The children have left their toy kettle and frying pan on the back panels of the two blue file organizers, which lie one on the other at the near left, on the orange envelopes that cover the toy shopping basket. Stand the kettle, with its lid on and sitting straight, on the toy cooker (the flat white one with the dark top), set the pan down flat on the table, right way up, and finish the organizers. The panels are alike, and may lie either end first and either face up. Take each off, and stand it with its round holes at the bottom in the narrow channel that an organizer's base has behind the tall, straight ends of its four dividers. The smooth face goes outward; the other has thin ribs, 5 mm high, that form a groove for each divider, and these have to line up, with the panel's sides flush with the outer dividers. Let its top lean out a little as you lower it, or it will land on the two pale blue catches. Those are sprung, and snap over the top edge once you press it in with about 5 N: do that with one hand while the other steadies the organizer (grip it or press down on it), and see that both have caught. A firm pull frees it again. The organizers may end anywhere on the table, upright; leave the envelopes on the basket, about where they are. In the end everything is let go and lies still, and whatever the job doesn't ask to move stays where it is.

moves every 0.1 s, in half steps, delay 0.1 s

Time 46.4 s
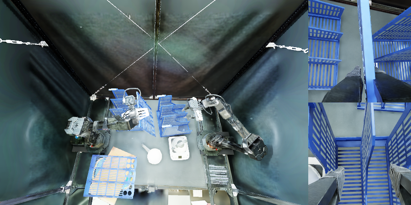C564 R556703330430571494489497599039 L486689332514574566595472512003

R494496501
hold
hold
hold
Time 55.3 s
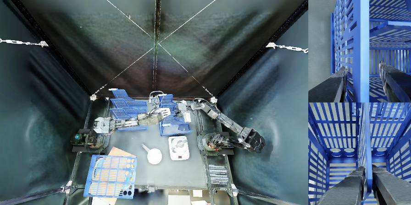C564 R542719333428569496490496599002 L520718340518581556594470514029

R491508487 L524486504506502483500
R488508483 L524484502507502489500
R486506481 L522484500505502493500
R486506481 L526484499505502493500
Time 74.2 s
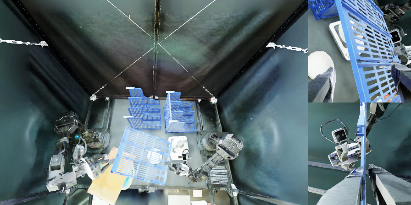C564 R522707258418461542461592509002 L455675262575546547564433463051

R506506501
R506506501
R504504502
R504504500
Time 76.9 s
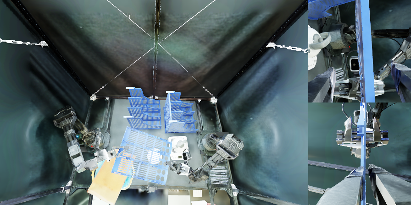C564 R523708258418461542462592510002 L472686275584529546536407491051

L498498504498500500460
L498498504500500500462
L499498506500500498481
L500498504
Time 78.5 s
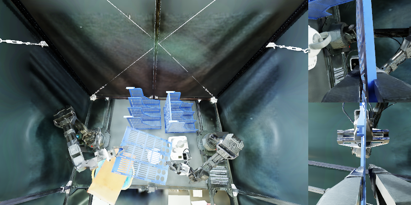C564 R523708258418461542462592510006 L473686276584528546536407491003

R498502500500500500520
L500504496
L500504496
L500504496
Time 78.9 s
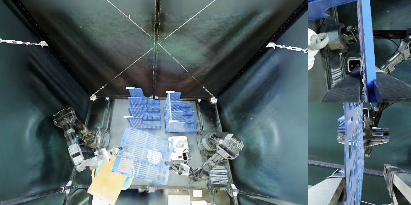C564 R523708258418461542461592510030 L472685276584528546535407492003

L500504498
L500504496
L500502496
R527514487 L502502496
R556526472 L500502496
R574514475507496491500
R577498484515492484500
R564466514522492480510 L486494520493504513498
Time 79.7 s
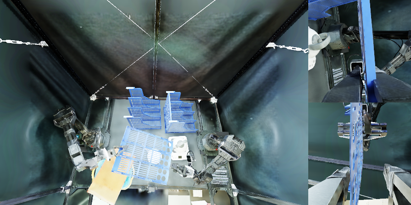C564 R531710254416462540464592511030 L472686276584528546536407492003

R551450529526490477510 L472488539488510525498
R534442541528488477506 L454476565479514534498
R522442544530488477500 L443472578474514539498
R503448550532488477500 L429470577470514539498
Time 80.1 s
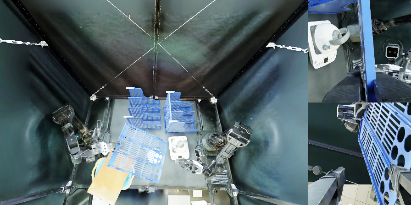C564 R539701258410469529476594524039 L467685283581545539551415492003

R486452558534488479500 L423472572470514539498
R470462561534490479500 L418476561474514537498
R462468560534492479500 L417478553477512534498
R457478557534492479500 L416480543481508532498
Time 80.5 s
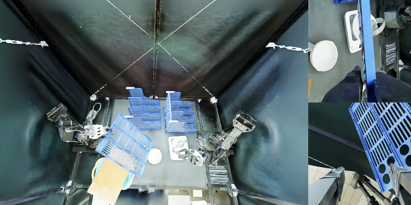C564 R537693268404477517486590541039 L453681296569568524571430497003

R453480557532492479500 L417482538485504532498
R449480557530492479500 L421488536491500531498
R449478557530494479500 L424492540495496533498
R450480559532494479500 L432498547501490534498
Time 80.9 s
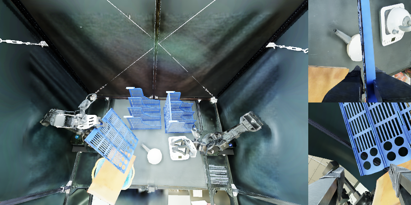C564 R529691279401488509496581558039 L438679304554582519584445499003

R450480559532492477500 L439502554506486536498
R448486567533492473500 L458510566512480535498
R445492572533490471500 L472514577518478534498
R442500578533490467500 L493516587521478530498
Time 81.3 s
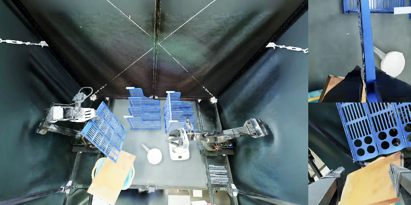C564 R521689290400503504505568574039 L427679315534590528593464504003

R440506584535488464500 L511518593524478524498
R437512597538486460500 L525528594524482520498
R438514607538484458500 L533538589524490518498
R438522619540482456500 L539554587524496520498
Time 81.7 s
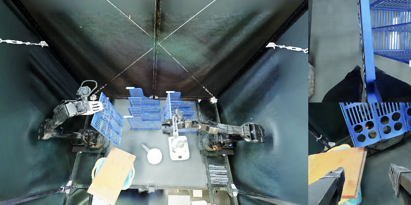C564 R511692305403526499512547588039 L429683331517588545597477510003

R440526627540480456500 L543568586522498520498
R444528628538478458500 L546578582520502518498
R450528628536478458500 L548580578518504516498
R457524613531480465500 L545576566516506515498
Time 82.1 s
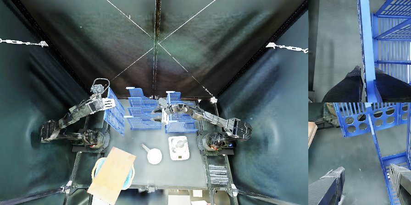C564 R501699327415553497509520598039 L436694346507582556599487507003

R464518604529482471500 L540570560515504513498
R474510579522484480500 L533558547511504509498
R480502560517488484500 L526546538509502505498
R487492533509494493500 L514526523
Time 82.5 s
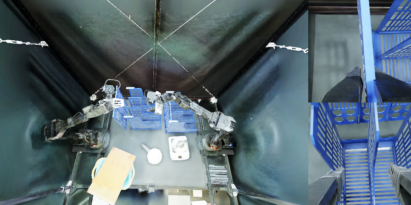C564 R495705344428569499500502600039 L443705355503578563600495502003

R493484515 L505512512
R496478502 L500504504
R498478500501500506500
R498480500499500506500
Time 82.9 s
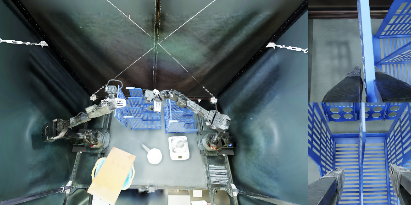C564 R494706347431572500498499600039 L445707357502577564600496502003

R498478500499500506500
R498484500
R500488498
R500492500
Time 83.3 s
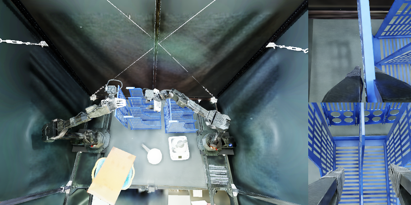C564 R494704347430571499498499600039 L445708357502577564600495503003

R500494498
R500496500
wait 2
R486520497
R468544499500502502500
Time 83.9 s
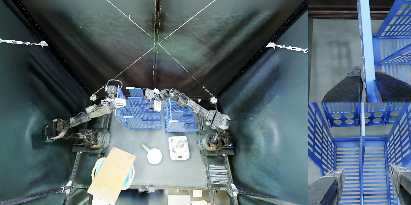C564 R494704347429570499498499600039 L444708357502577564600495503003

R457560496
R457570492
R471556489
R475550488
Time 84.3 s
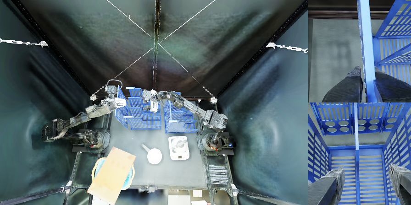C564 R488709348427569501500498600039 L444708357502577564600495503003

R477544490
R475540488
R479532488
R483524492
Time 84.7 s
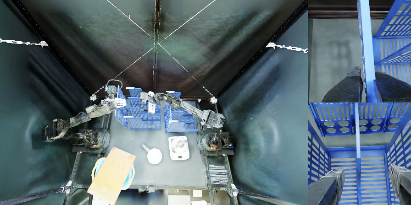C564 R484715348428570501500499600039 L445708357502577564600495503003

R483520492
R481518492
R481516492
R481520490
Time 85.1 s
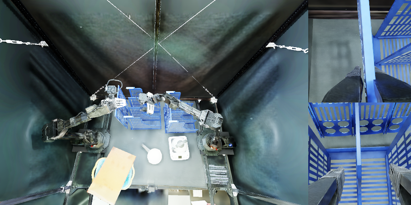C564 R482717348428570500500499600039 L445708357502577564600495503003

R485516491
R489514491
R493508493
R493506491500500500461
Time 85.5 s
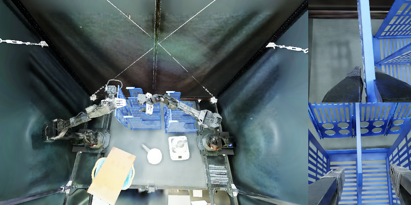C564 R481719348428570500499499600039 L444708357502577564600495503003

R493506491500500498461
R495506490500500498475
R498506496500500498495
R500506500
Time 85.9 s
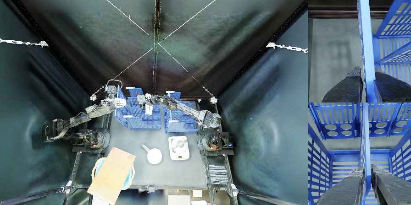C564 R480719347428570500499499600003 L444708357502577564600495503003

R500506500
R500504502
R500506502
R500504502
R500504502
R500504502
R500506500
R500504500
R500504500
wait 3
R500504502
R500504502
R500502498
R500504500 L513510507502504500498
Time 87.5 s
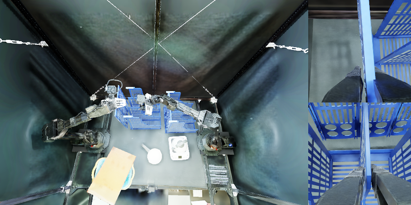C564 R480719347429570500499499600003 L444708357502577564600495503003

R502504502 L525520514504508498498
R500504500 L527522511502506498498
L523516508
L512510503
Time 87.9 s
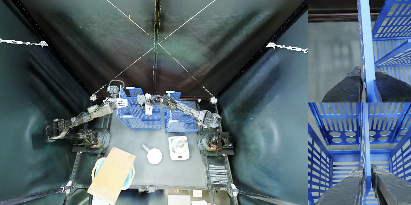C564 R480719347429570500499499600003 L448710359505576565600493500003

L508506501
R502502504 L504502500
R502502502
hold
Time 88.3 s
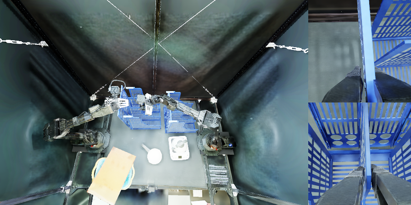C564 R480719347429570500499499600003 L449711359505576565600493500003

R500504500
hold
R500504500
hold
hold
R502504504
R502504504
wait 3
R500504500 L500500500
L506498501
R502504502 L516498500500500498498
L518500500
L520496500
L516498498
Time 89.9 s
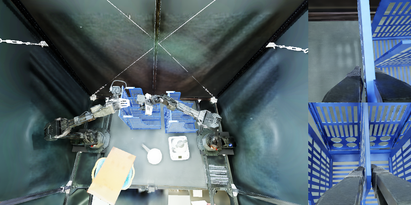C564 R480719347429570500499499600003 L450712359504576564600494501003

L514500499
L510510499
L508520499502500496498
R500504500 L504520498
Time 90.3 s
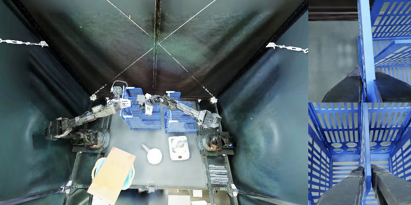C564 R480719347429570500499499600003 L452714360505576565600493501003

L506518497
R502504502 L506516497
L506516497
L506516497
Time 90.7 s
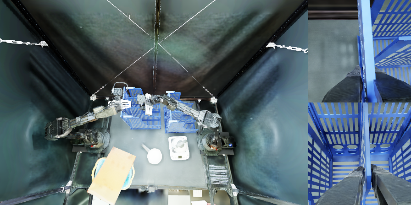C564 R480719347429570500499499600003 L453717360505576565600492501003

L506516495
L506512495
L506506495
L506504497
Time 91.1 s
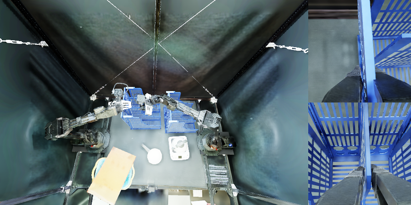C564 R480719347429570500499499600003 L453719360505575566600492501003

L506504495
L504504496
L504504498
L504504496
L502504498
L502504498
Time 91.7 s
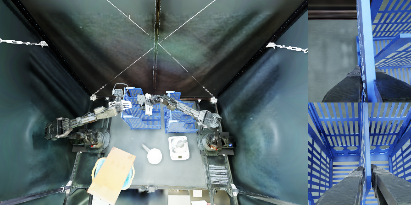C564 R480719347429570500499499600003 L453719360506575566600492500003

L500504498
L500504498
L500504498
R500504498 L500504498
L500504498
L500504496
R500506500 L506494495491500491528
R500510500 L511486493482500480528
R500512500 L514474497479500474519
R500514498 L528464495481502468505
R502514498 L524466500489500471500
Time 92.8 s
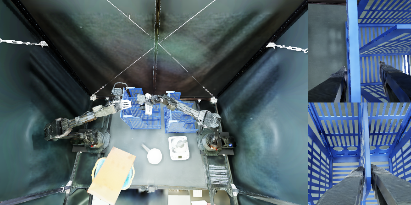C564 R480719347428570501500499600003 L456720357514581557598481502029

R504512498 L521474506497498472500
R502512498 L524482504503500474500
R502514496 L524488504504500476500
R499512494 L526490501504500481500
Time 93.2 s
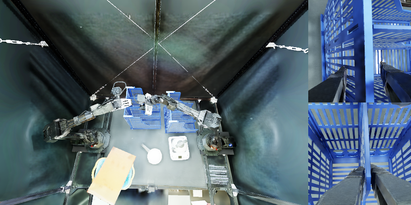C564 R480719347428569501500499600003 L461718357527580554594466504030

R497512492 L528492499503502488500
R495512490 L522496498
R495512490 L522496498
R495512490 L522496496
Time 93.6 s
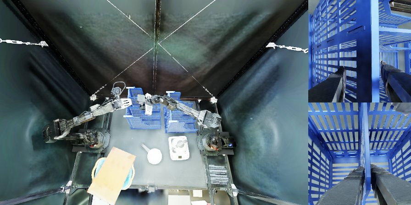C564 R480719347428569501500499600003 L463717357531578555592460505031

R495510488 L520492496502506498500
R499506492 L512492497502506498500
R504502496 L502490502502506498500
R504502496 L502492502502506498500
